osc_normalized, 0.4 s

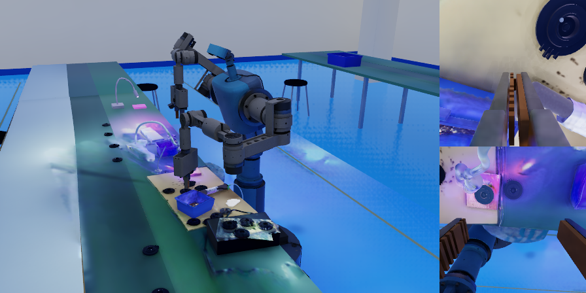R 315 -160 266, 1 1 -100, 7 -100 -1, 64. L 387 184 64, 0 3 -100, -73 -69 -2, 2. Base. Head 0 66. Camera 826 1731 827, -34 -88 -34, -93 36 0

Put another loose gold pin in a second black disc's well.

[0.000, 0.000, 0.000, 0.000, 0.000, 0.000, -0.84, -0.195, -0.568, -0.137, -0.020, 0.013, -0.637, 1.00, 0.000, 0.000, 0.000, 0.000, 0.000]
